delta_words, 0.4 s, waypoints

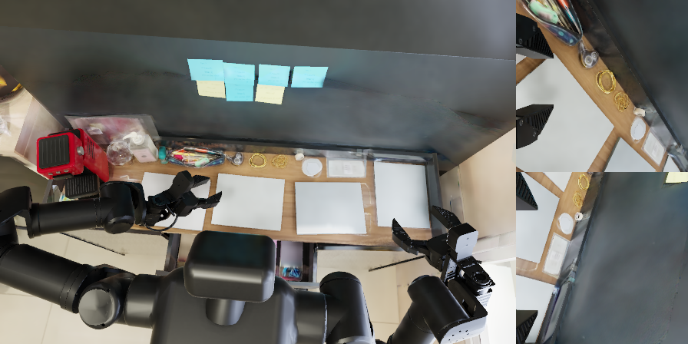R 419 918 224, -23 58 78, 95 -3 30, 108. L -132 1108 348, 52 70 49, 66 4 -75, 57. Camera 1214, 1 94 34, 100 -2 0

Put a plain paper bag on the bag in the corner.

L right 43 down 12 away 31 tipnear 1 cw 12 tipleft 3 close 20
